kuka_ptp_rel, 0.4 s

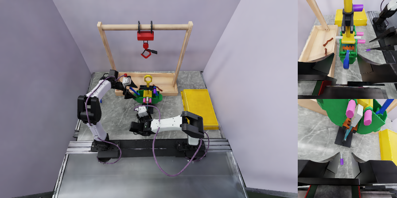R joints 80 103 64 -32 64 50, 195 10 117, 91 -1 -41, 12 -95 29, 41. L joints -10 104 81 -44 73 67, 352 96 207, -3 -96 -28, -100 4 -2, 86. Camera -184 0 968, 53 -1 -85, -1 -100 0

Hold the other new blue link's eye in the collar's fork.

R: PTP_REL {A1 0.55, A2 -5.24, A3 -13.00, A4 12.20, A5 -3.94, A6 2.21}
R: GRIP(43.1)
L: PTP_REL {A1 0.16, A2 0.19, A3 1.42, A4 -1.94, A5 0.32, A6 0.70}
L: GRIP(53.0)
